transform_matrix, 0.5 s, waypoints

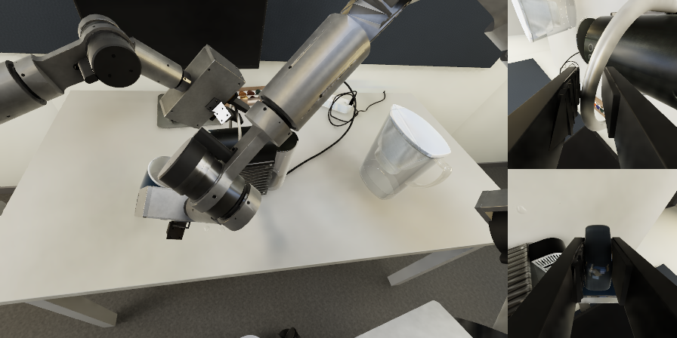R 494 22 185, 54 31 -78, 12 89 44, 22. L 633 -174 289, 16 -74 -65, 6 67 -74, 20. Base. Head -20 52. Camera 213 -18 639, 57 -28 -77, -33 -94 11
right matrix: -0.831 0.125 0.541 0.494 0.334 0.891 0.308 0.022 -0.444 0.437 -0.782 0.185; gripper: 0.022
left matrix: -0.986 0.059 0.157 0.633 -0.078 0.666 -0.742 -0.174 -0.148 -0.744 -0.652 0.289; gripper: 0.020
base: 0.000 0.000 0.000
head: -0.348 0.906

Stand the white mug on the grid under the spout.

right matrix: -0.810 0.172 0.561 0.568 0.406 0.855 0.323 0.014 -0.424 0.490 -0.762 0.152; gripper: 0.000
left matrix: -0.986 0.059 0.157 0.634 -0.078 0.666 -0.742 -0.174 -0.148 -0.744 -0.652 0.289; gripper: 0.018
head: -0.346 0.905
